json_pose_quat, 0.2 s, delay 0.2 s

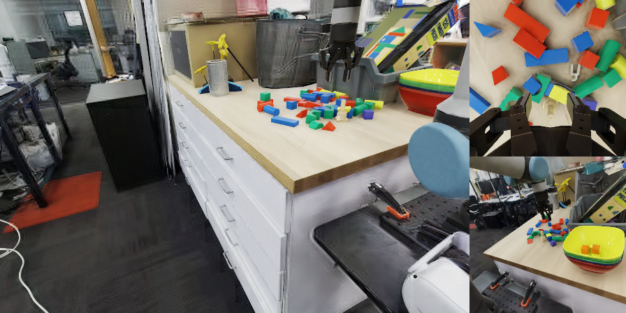R 515 -58 129, 0 0 -100, -36 -93 0, 46. Camera -101 582 303, 81 -34 -47, -42 -91 -6
{"arm": {"position": [0.515, -0.058, 0.129], "rotation": [0.001, 0.983, -0.182, -0.001], "gripper": 0.046}}

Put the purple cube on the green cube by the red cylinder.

{"arm": {"position": [0.431, -0.115, 0.106], "rotation": [0.001, 0.965, -0.261, -0.001]}}
